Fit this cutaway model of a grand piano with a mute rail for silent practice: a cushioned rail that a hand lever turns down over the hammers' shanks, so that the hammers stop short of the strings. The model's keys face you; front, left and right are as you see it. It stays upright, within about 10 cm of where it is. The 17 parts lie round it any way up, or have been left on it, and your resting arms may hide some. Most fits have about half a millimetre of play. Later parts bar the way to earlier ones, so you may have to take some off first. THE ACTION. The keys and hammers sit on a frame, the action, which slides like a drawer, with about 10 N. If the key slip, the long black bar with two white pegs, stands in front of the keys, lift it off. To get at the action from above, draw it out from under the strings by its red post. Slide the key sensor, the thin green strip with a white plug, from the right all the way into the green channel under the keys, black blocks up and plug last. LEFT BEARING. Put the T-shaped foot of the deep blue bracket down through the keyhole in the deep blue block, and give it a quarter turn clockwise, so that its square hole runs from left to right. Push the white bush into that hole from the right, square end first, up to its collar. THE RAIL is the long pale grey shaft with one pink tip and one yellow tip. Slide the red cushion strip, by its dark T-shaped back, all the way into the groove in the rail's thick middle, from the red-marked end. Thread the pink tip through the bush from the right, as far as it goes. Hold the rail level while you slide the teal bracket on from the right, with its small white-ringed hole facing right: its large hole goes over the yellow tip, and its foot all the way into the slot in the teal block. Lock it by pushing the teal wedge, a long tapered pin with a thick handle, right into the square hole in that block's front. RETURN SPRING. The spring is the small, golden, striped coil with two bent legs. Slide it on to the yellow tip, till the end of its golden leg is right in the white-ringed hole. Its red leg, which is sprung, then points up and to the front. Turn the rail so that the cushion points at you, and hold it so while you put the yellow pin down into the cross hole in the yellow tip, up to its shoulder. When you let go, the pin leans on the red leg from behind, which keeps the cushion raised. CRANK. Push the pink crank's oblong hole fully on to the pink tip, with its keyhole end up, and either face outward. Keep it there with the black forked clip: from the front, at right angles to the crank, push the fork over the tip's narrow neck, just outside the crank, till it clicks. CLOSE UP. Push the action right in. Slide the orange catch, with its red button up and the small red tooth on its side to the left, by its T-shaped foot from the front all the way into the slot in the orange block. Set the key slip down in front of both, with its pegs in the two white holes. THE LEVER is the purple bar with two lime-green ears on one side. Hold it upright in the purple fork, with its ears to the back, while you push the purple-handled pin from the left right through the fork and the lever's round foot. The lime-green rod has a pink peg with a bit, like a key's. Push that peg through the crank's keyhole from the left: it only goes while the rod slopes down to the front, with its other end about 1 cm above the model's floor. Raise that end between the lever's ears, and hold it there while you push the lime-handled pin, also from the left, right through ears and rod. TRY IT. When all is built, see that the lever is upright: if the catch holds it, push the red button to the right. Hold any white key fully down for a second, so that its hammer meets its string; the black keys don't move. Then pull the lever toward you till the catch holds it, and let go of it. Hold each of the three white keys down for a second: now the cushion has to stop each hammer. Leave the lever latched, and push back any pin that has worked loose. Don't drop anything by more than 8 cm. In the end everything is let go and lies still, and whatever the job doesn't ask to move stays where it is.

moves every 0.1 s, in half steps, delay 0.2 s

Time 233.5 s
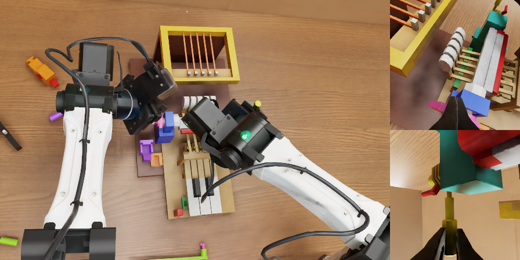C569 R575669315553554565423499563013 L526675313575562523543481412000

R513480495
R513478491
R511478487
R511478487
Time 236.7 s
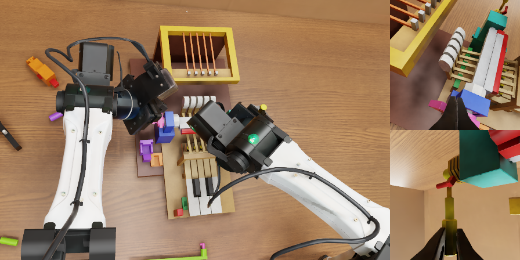C569 R578667312553555564423501564013 L526675313575562523543481412000

hold
R498504500
R498504500
R498508500
R498514500
R498518500
R500524498
R500524498
R503522494
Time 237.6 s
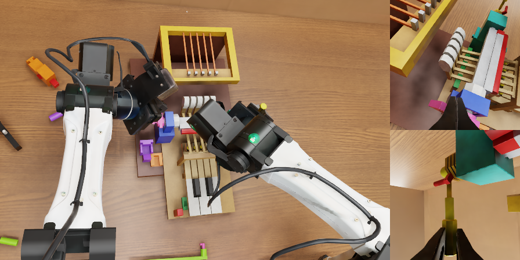C569 R577667313553555565423499564013 L526675313575562523543481412000

R505522494
R505522494
R505522494
R505522492
R505516494
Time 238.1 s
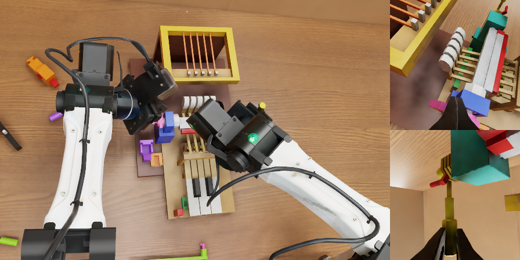C569 R577668313553555565423499564013 L526675313575562523543481412000

R502510496
R500504498
hold
hold
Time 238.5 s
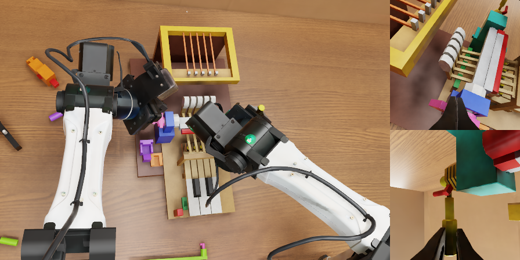C569 R577670312553555564423501564013 L526675313575562523543481412000

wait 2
R500512500
R500522500
R502520500
R500518498
R500516498
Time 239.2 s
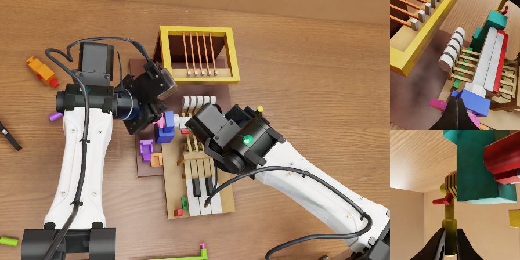C569 R577673312554555564423501564013 L526675313575562523543481412000

R500518496496500500490
R500518496
R498518496494500503490
R498520496494500503490
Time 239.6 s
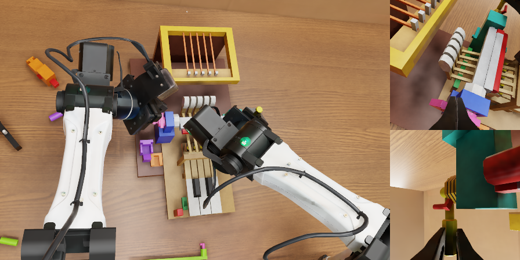C569 R577673312554554565423501564013 L526675313575562523543481412000

R498520496494500503490
R498510496
R500500498496500502490
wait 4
R498500500498500504533
R498500500498500504533
R498496502500500502523
R500490504
R501488506
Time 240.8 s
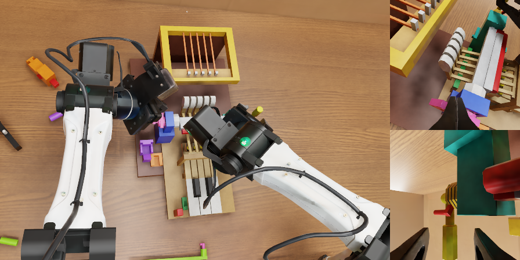C569 R577674312553556563423501563044 L526675313575562523543481412000

R501488506
R499488506
R500488504
R487488493502500498500
R478490482500500496500
R478496484
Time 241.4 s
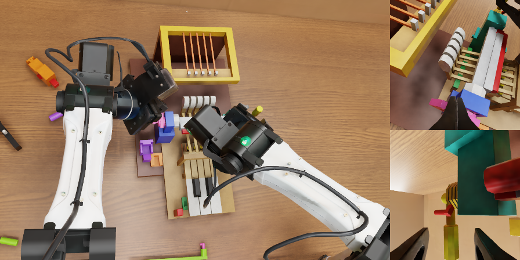C569 R577674312553556563423502564045 L526675313575562523543481412000

R466480474506500505500
R467458466509500507500
R470462475511500509500
R479478488511502509500
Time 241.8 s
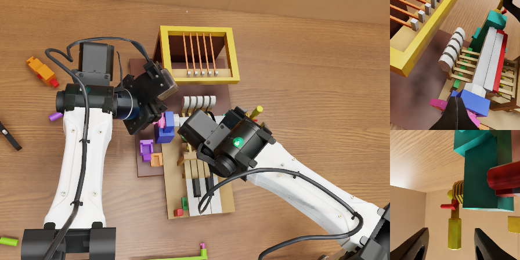C569 R575671308556556562423507563045 L526675313575562523543481412000

R490488495507502507500
R492490497505502507500
R492492495504500504500
R492492495
